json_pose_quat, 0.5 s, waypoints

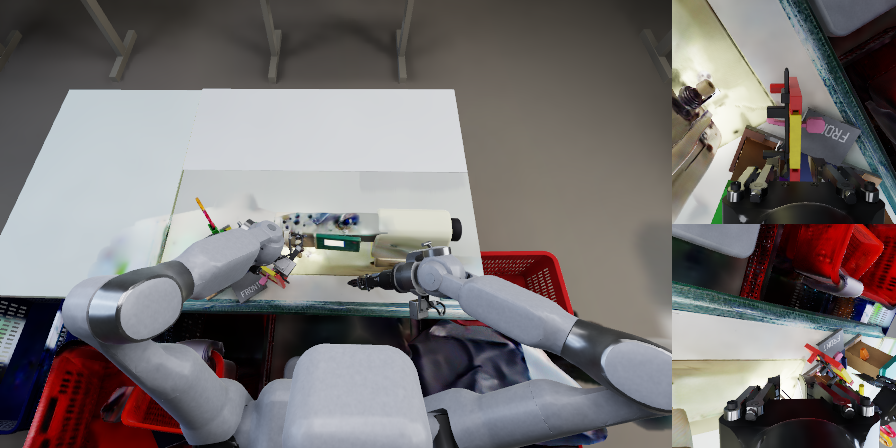R 346 -42 208, 17 62 -77, -31 77 55, 21. L 417 237 137, 15 23 -96, -86 52 -1, 31. Camera 59 -20 1171, 43 3 -90, 2 -100 -2
{"right": {"position": [0.346, -0.042, 0.208], "rotation": [0.132, -0.122, 0.932, 0.315], "gripper": 0.021}, "left": {"position": [0.417, 0.237, 0.137], "rotation": [0.122, -0.487, 0.862, 0.065], "gripper": 0.031}}

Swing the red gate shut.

{"right": {"position": [0.346, -0.042, 0.207], "rotation": [0.131, -0.122, 0.932, 0.315]}, "left": {"position": [0.417, 0.237, 0.129], "rotation": [0.120, -0.486, 0.864, 0.062], "gripper": 0.032}}
